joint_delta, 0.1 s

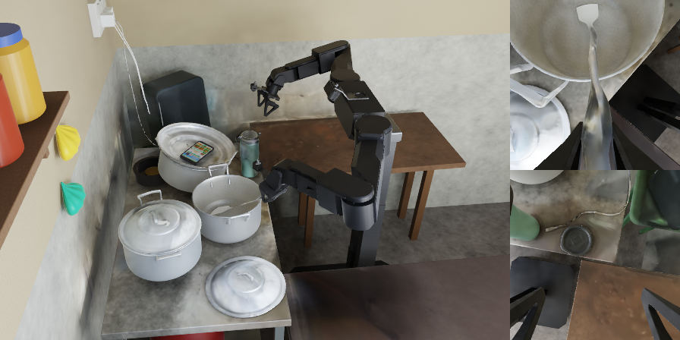R joints -92 103 103 -117 -85 -5 55, 295 -463 210, 41 8 -91, 18 -98 0, 100. L joints 84 -68 -95 125 86 8 -58, 353 222 217, 26 -34 -91, -75 -66 4, 28. Camera 525 1575 1268, -8 -82 -56, -100 9 0

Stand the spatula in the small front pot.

R500500500500500500500501 L489498494495492494510472
